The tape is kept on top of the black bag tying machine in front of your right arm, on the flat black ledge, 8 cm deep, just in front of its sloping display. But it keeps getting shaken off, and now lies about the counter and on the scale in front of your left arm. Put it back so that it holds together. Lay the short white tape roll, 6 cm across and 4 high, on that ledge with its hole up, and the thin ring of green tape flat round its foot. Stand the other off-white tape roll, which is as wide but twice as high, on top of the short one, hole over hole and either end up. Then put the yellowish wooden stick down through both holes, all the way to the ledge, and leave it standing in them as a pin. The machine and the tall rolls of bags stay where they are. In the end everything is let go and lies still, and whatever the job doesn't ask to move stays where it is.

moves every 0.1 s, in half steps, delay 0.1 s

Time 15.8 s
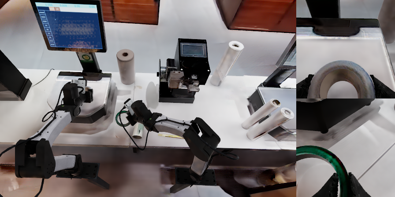C557 R480712368444561555569497573014 L423697396503550587600498498060

R566438496496512498490 L529496508500502500490
R576434496496514498490 L539494510502504500490
R564442496498512498490 L529496508
R564440492498512498490 L527496509502500502490
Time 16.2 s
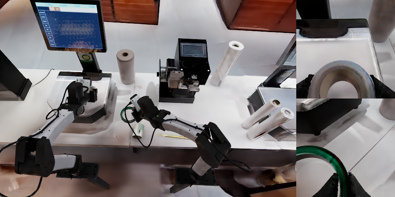C557 R488703369447561558573498569014 L429697397507551586600498493060

R566442492496512498490 L529492510502502502490
R578432494496514498490 L539490514504504500490
R564434496498512500490 L527490510
R560426495500510502490 L527494510504502500490
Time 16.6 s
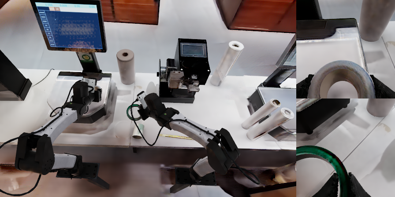C557 R496698369450563560576498565014 L435698398509551585599498490060

R558418495500510502490 L529492512504502500490
R566406496502510502490 L539492516506504500490
R552410497504508504490 L531490514506502500490
R554410493502506504490 L529492514506502500490
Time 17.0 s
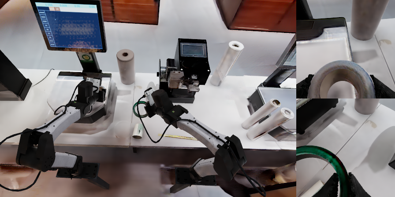C557 R507690370456563563581498559014 L442699399513552584599499485060

R557416489500506502490 L531492514506502500490
R568410490500506502490 L539492516506504500490
R551420485 L531492512506502500490
R549418481502502502490 L529494514506502498490
